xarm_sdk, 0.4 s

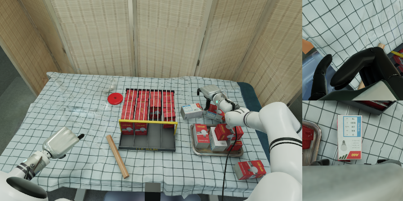R 598 -277 99, 4 28 -96, 97 24 10, 94, tips -16 72 137, -24 155 139, -30 84 91, -39 83 66, -55 82 58. L 293 329 156, 27 -2 -96, 78 -58 23, 84, tips 2 74 138, 15 148 148, 20 81 84, 34 84 73, 49 86 63. Camera -44 12 827, 66 -1 -75, 1 -100 2
right.set_servo_cartesian([598.4, -276.9, 99.2, 173.8, -14.9, 105.5])
right.set_gripper_position(832)
right.move_thumb(-15.7, 72.3, 136.5)
right.move_index(-23.8, 154.9, 139.1)
right.move_middle(-30.3, 84.0, 90.7)
right.move_ring(-38.9, 83.0, 65.9)
right.move_little(-55.2, 82.3, 58.4)
left.set_servo_cartesian([292.9, 328.7, 155.8, 166.3, -8.2, 55.3])
left.set_gripper_position(750)
left.move_thumb(2.3, 74.0, 137.9)
left.move_index(14.7, 147.9, 148.4)
left.move_middle(19.6, 81.3, 84.2)
left.move_ring(33.8, 83.9, 72.6)
left.move_little(49.1, 85.9, 62.6)

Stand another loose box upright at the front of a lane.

right.set_servo_cartesian([598.4, -276.6, 99.1, 173.8, -14.9, 105.5])
right.set_gripper_position(805)
right.move_thumb(-15.8, 71.6, 136.8)
right.move_index(-23.8, 155.1, 139.1)
right.move_ring(-39.0, 82.9, 66.0)
left.set_servo_cartesian([285.5, 344.5, 163.2, 167.0, -4.4, 58.4])
left.set_gripper_position(800)
left.move_thumb(2.3, 74.1, 137.9)
left.move_index(14.7, 147.7, 148.4)
